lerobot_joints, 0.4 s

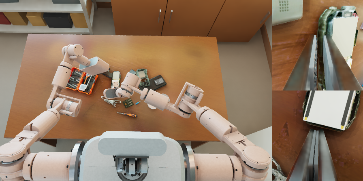R joints -39 115 24 -50 23 72 57, 447 121 22, 37 24 -90, 21 -96 -17, 0. L joints -132 -99 101 -53 -35 88 -14, 554 153 21, -2 -58 -81, -3 -81 58, 5. Camera -28 -7 1246, 37 0 -93, 1 -100 1
{"right_j1.pos": -38.6, "right_j2.pos": 114.6, "right_j3.pos": 24.3, "right_j4.pos": -50.3, "right_j5.pos": 23.1, "right_j6.pos": 71.8, "right_j7.pos": 56.6, "right_grip.pos": 0, "left_j1.pos": -132.3, "left_j2.pos": -99.5, "left_j3.pos": 100.7, "left_j4.pos": -52.9, "left_j5.pos": -35.3, "left_j6.pos": 87.7, "left_j7.pos": -13.8, "left_grip.pos": 6}

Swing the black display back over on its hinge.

{"right_j1.pos": -38.5, "right_j2.pos": 114.4, "right_j3.pos": 24.6, "right_j4.pos": -50.0, "right_j5.pos": 23.0, "right_j6.pos": 71.5, "right_j7.pos": 56.1, "right_grip.pos": 0, "left_j1.pos": -132.3, "left_j2.pos": -99.5, "left_j3.pos": 100.7, "left_j4.pos": -52.8, "left_j5.pos": -35.4, "left_j6.pos": 87.7, "left_j7.pos": -13.8, "left_grip.pos": 5}
